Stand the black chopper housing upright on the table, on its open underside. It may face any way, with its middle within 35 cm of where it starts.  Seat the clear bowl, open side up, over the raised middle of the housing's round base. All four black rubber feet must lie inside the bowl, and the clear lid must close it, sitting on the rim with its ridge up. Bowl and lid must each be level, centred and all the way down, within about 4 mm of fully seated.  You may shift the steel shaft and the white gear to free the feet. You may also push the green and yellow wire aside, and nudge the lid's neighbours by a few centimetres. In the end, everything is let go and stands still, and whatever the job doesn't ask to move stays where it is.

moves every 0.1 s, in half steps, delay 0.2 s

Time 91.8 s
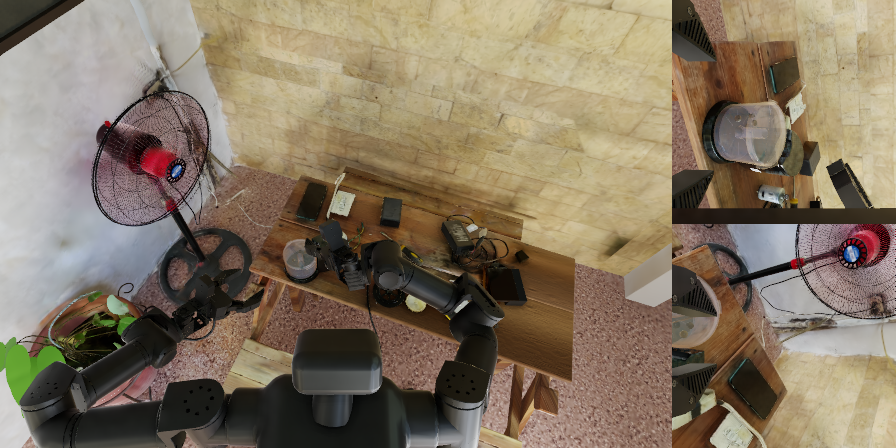C556 R486757407456557569585500553046e588737333 L440778381558542570577500436099e367709272

done
